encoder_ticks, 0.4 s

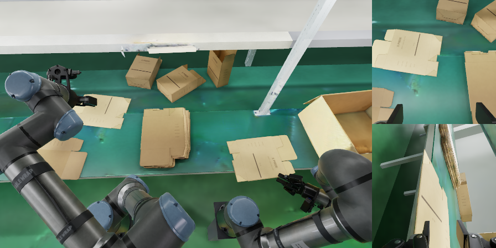R joints -162 -120 -120 -96 145 -239, 175 -546 51, 61 75 -24, 30 5 95, 37. L joints -45 -54 -110 -85 69 41, 381 334 435, 50 -1 -87, -1 -100 1, 88. Camera -143 -39 1076, 54 -4 -84, -5 -100 1
203,684,683,957,3693,-667,37,1531,1434,798,1083,2836,2514,88

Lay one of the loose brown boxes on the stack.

110,496,769,779,3814,-1032,37,1531,1434,798,1083,2836,2514,88
